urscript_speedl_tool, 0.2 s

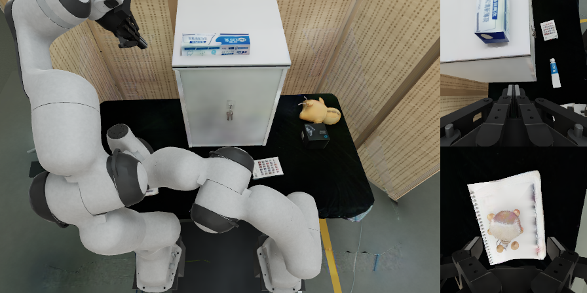R -376 1050 495, -12 99 -1, 1 0 -100, 85. L -238 527 688, 42 88 23, 2 24 -97, 1. Camera 1182, 1 86 52, 100 -1 0

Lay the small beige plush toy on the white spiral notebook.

speedl(in_tool([-0.001, -0.002, 0.000, 0.00, 0.00, 0.00]), a=5) # right
rq_move(1) # right
speedl(in_tool([0.000, 0.000, 0.000, 0.00, 0.00, 0.00]), a=5) # left
rq_move(255) # left
